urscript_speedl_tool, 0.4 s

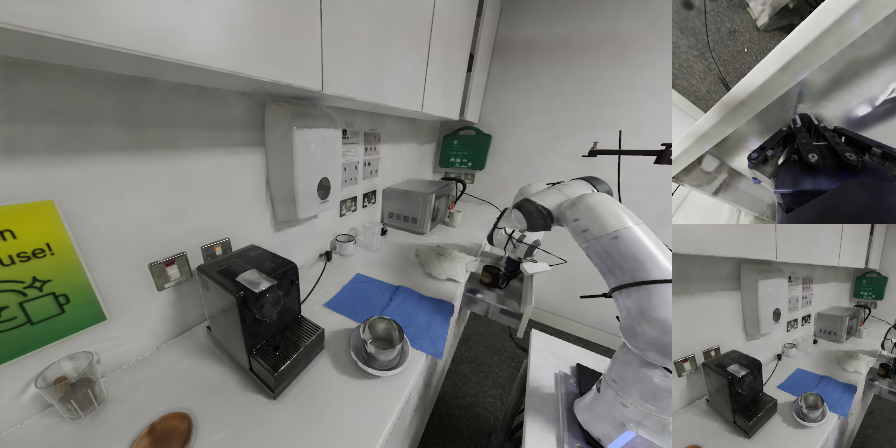R 847 693 973, -4 99 13, -96 -1 -27, 18. Camera 545, 0 36 93, 100 0 0

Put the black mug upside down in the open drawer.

speedl(in_tool([0.001, 0.000, 0.000, 0.00, 0.00, 0.00]), a=5)
rq_move(255)
